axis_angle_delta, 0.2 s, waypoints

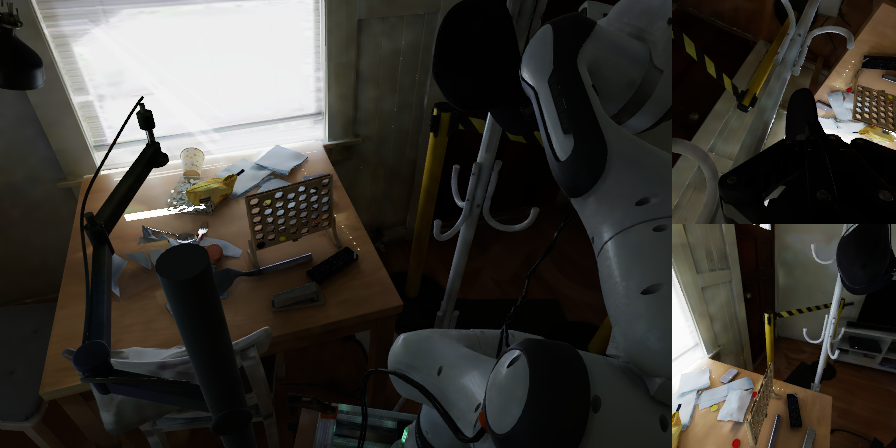R 394 -88 592, 62 20 -76, -61 73 -30, 2. Camera -404 153 986, 74 11 -66, 14 -99 0

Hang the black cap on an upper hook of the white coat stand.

position: 0.4 -0.7 -2.8; rotation: -0.99 -0.14 0.02 2.0; gripper: 0.0
